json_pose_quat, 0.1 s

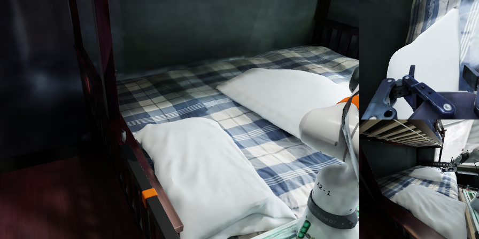R 485 -734 176, 96 -20 -22, -26 -22 -94, 78. Camera -380 644 856, 78 -37 -50, -43 -90 0
{"arm": {"position": [0.485, -0.734, 0.176], "rotation": [0.326, -0.570, 0.533, -0.534], "gripper": 0.078}}

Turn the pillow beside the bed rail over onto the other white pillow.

{"arm": {"position": [0.456, -0.708, 0.198], "rotation": [0.330, -0.588, 0.535, -0.509], "gripper": 0.088}}
